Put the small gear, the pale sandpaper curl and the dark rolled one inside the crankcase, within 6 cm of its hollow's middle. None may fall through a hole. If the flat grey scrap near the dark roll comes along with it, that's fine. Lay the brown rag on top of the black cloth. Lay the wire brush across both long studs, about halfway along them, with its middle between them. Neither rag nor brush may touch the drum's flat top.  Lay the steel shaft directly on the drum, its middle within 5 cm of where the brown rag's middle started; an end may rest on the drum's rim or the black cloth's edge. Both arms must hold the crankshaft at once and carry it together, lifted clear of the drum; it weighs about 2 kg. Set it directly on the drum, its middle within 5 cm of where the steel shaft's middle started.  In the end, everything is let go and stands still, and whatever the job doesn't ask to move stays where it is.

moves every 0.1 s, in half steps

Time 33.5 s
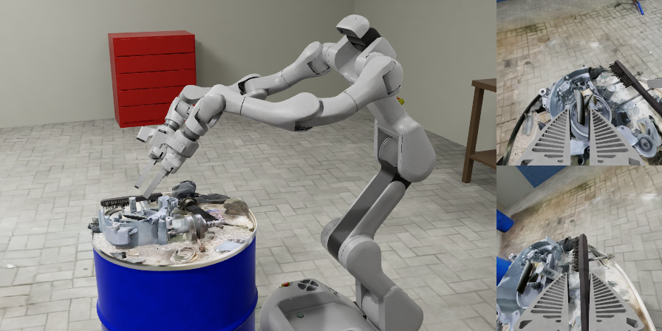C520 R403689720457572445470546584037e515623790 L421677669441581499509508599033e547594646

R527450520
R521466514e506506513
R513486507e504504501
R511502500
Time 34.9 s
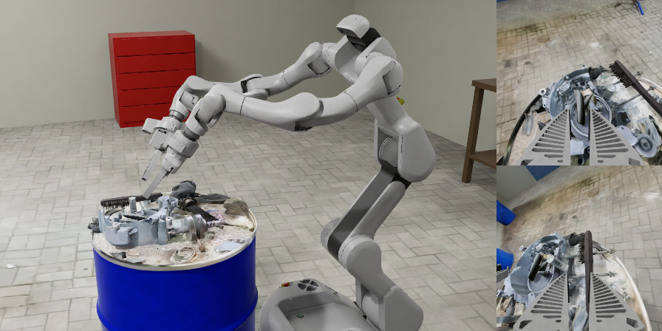C520 R411683721461574445464543583037e516623795 L421677669441581499509508599033e547594646

R554500496515470505500
R561500496517466506500
R558498497517466506500
R558496497517468506500e491470537
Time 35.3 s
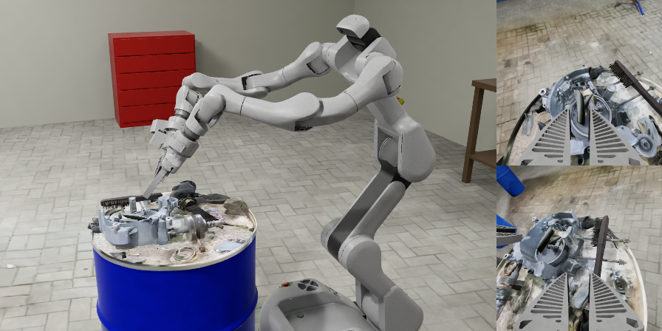C520 R424685720472579446444532576037e515621800 L421677669441581499509508599033e547594646

R559494495517468506500e489466537
R548486496514468507500
R548488496514468507500
R557494495515466505500
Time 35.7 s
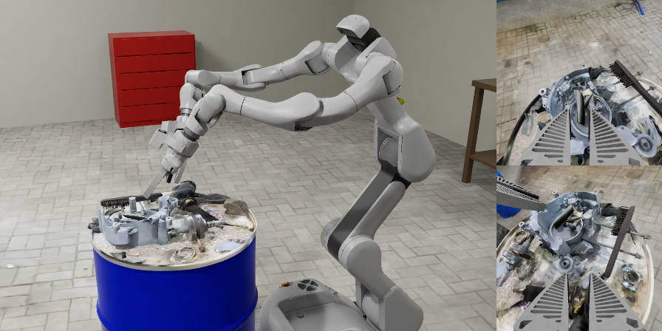C520 R435686719480584449429524566037e514617804 L421677669441581499509508599033e547594646

R559494495515466505500
R557492495515466505500e487460519
R558494493517468506500e486458516
R546482491514468509500
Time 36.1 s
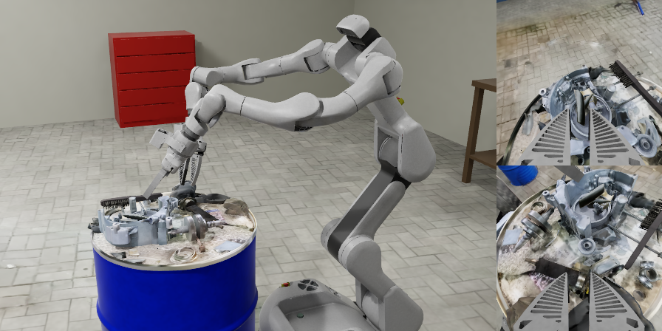C520 R450687718491590457413514547037e511610807 L421677669441581499509508599033e547594646

R549484488514466509500
R556492492514466507500
R558494491515466505500
R559496489515466505500e482458491
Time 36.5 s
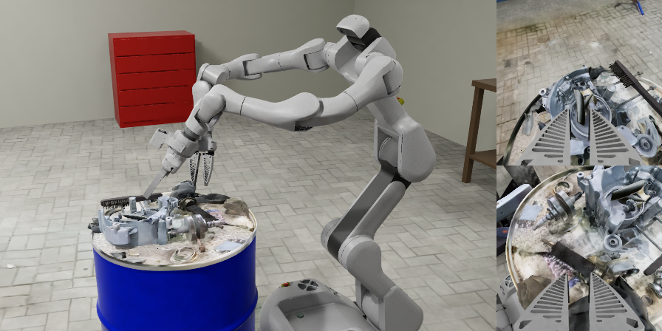C520 R462688717497594466404506526037e509605807 L421677669441581499509508599033e547594646

R560494487515466505500e481454489
R553482481513466507496
R553486481513466507500
R560494487515466505500
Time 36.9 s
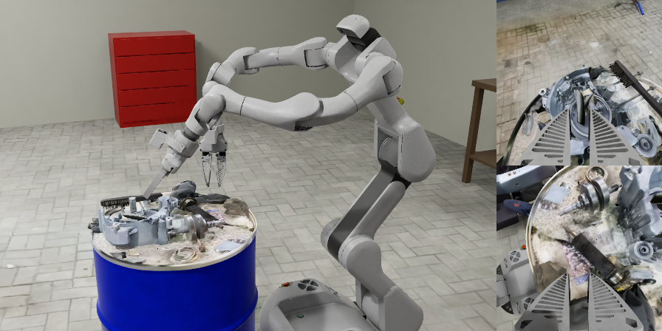C520 R475688715501597476400502503033e506598803 L421677669441581499509508599033e547594646

R561496490517466506500
R560494487515464505500e480452466
R560496487515464505500e482448462
R556488479513464507500
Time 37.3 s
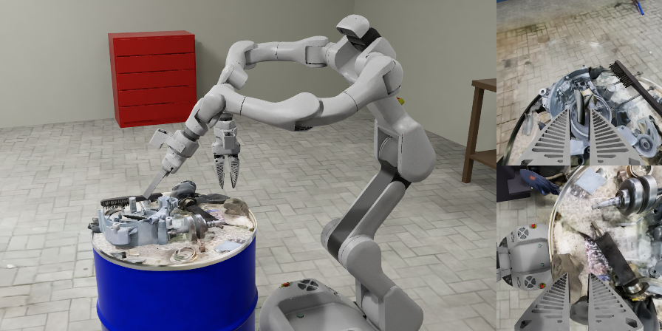C520 R487689714503599488402500479033e503591797 L421677669441581499509508599033e547594646

R560492481513466507500
R536496489509478503500
R531498496509482503500e492462468
R529500495509482503500e493458466
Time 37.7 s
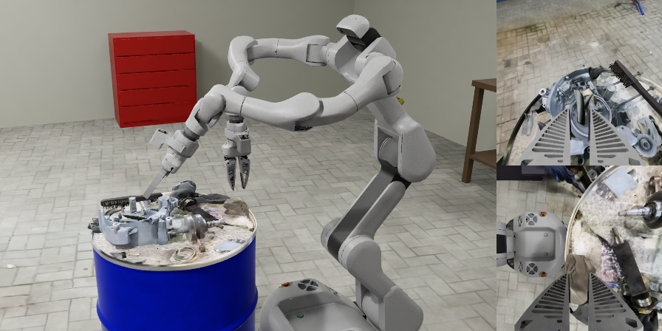C520 R496689713502600496407500464033e501586790 L421677669441581499509508599033e547594646

R528494487507480505500
R523496489504486501500
R517506495502492501500
R507512498502494501500e498480487
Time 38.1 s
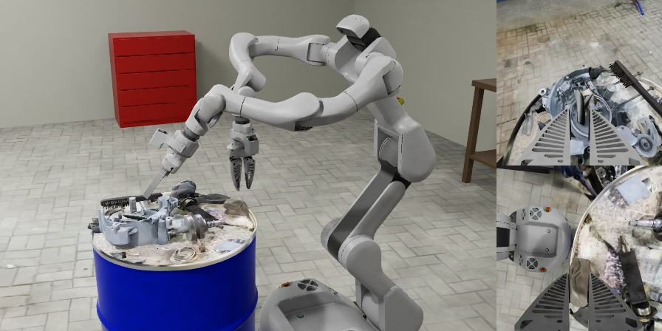C520 R500690712501600500410500457033e501582785 L421677669441581499509508599033e547594646

R506516500e498476487
R498506493
R498508495
R503510499502498501500
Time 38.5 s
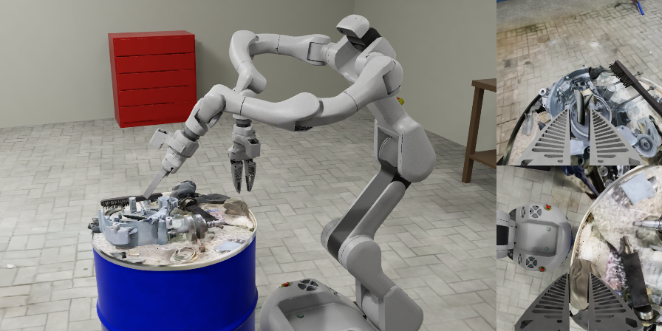C520 R500692711500600500411500455033e501580783 L421677669441581499509508599033e547594646

R506514500e500482487
R504512501e500478489
R494500492
R495498496
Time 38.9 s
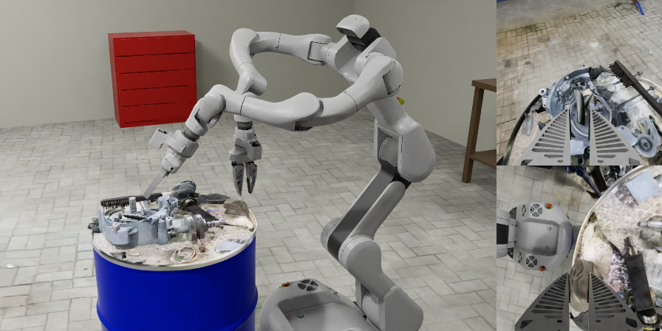C520 R501693711500600501411500454033e501578782 L421677669441581499509508599033e547594646

hold
hold
R500522500
R498544499
R502562501
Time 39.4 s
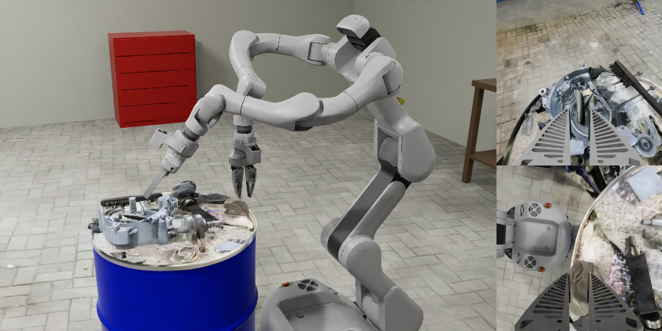C520 R500698711500600501411500455033e501581781 L421677669441581499509508599033e547594646

R503568499
R504556499
R506542500e503514492
R502522501500498500495e500502494
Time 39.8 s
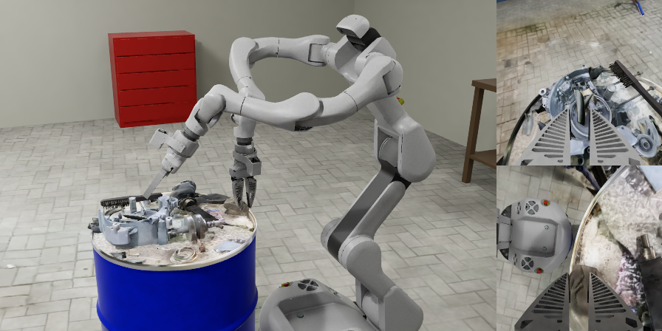C520 R501708711500600501411500455032e501586780 L421677669441581499509508599033e547594646

R501506498500498500495
R501500498500500500495
R500500500500500500495
R500500500500500500495
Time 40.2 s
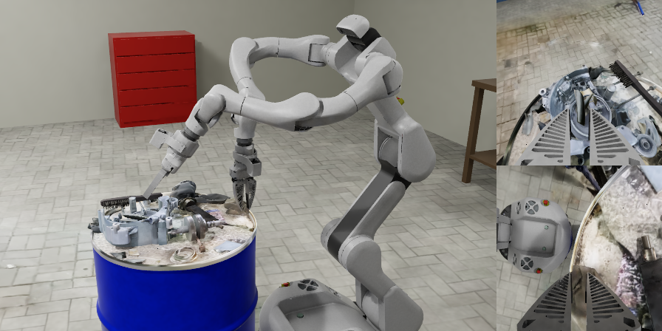C520 R501708711500600501411500454024e501586780 L421677669441581499509508599033e547594646

R502500501501500498495
R502500501501500498495
R500500500500500500495
R498502499500500500495
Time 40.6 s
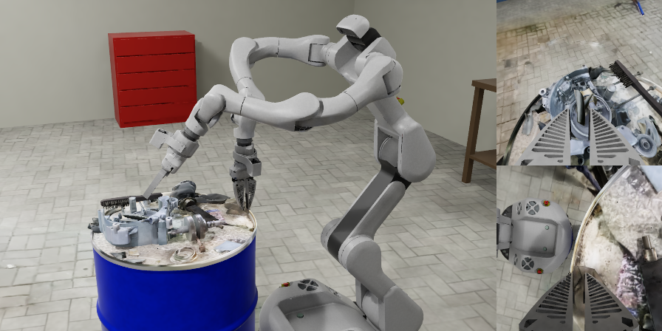C520 R501708711500600501411501454017e501586779 L421677669441581499509508599033e547594646

R499502502500500500495
R499500502500500500495
R500500500500500500495
R498500499500500500495
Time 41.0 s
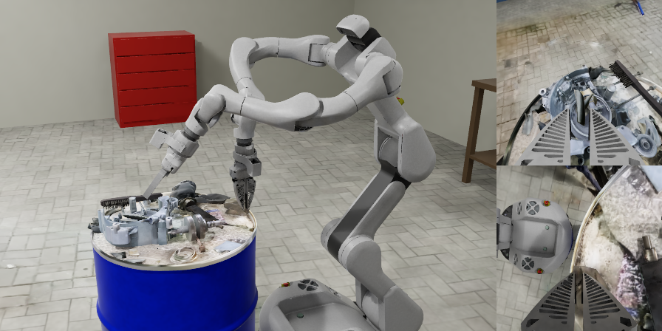C520 R501708711500600501411501454010e501586780 L421677669441581499509508599033e547594646

R498500499500500500495
R500500500500500500495
R500500500500500500495
R500500500500500500495
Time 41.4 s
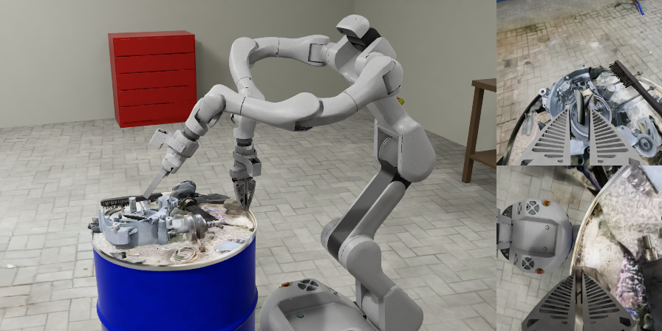C520 R501708711500600501411501454008e501585780 L421677669441581499509508599033e547594646

R497484501500500500508
R493466502
R487444508
R483432513
